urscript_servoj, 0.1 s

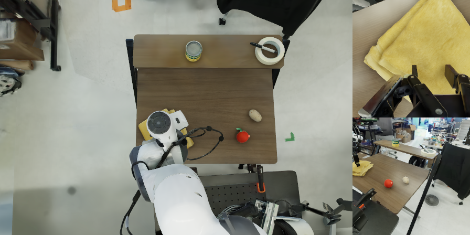R joints 40 43 -12 -116 15 156 36, 515 261 47, -1 -2 -100, 32 95 -3, 50. Camera 419 225 1095, 16 -1 -99, -2 -100 0
servoj([0.7012, 0.7524, -0.2074, -2.0165, 0.2644, 2.7287, 0.6213])
rq_move(113)

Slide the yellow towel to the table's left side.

servoj([0.6838, 0.7579, -0.1873, -2.0149, 0.2831, 2.7536, 0.6107])
rq_move(231)
